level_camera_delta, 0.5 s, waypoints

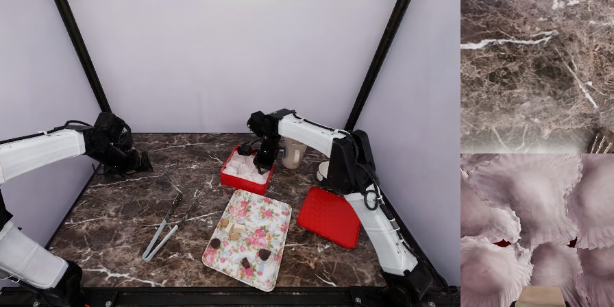R 126 599 604, -6 99 15, 46 -11 88, 26. L -312 535 518, 19 90 39, 96 -26 13, 95. Camera 658, 0 65 76, 100 0 0

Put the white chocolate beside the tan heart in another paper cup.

R502508506501499501489 L500500500
